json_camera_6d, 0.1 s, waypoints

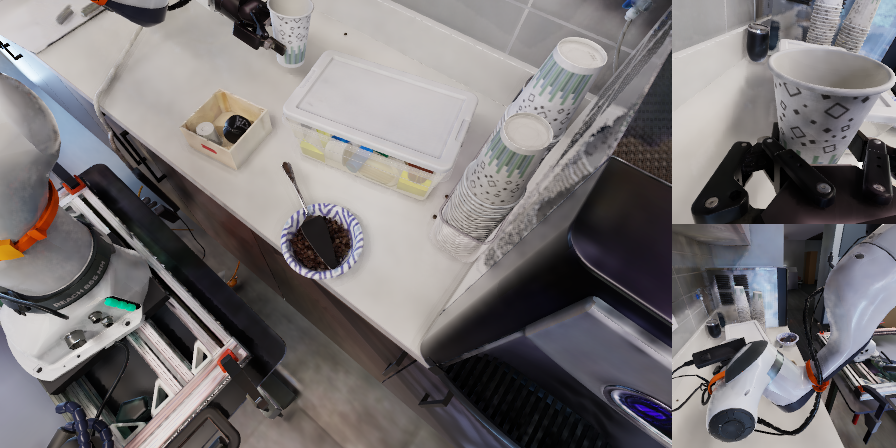R -91 -375 750, 83 55 9, -42 73 -54, 70. Camera 636, -1 -46 -89
{"arm": {"position": [-0.091, -0.375, 0.750], "rotation": [0.357, -0.411, -0.839, -0.423, 0.729, -0.538], "gripper": 0.070}}

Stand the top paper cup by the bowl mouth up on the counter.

{"arm": {"position": [-0.096, -0.359, 0.826], "rotation": [0.306, -0.365, -0.879, -0.468, 0.747, -0.473], "gripper": 0.069}}
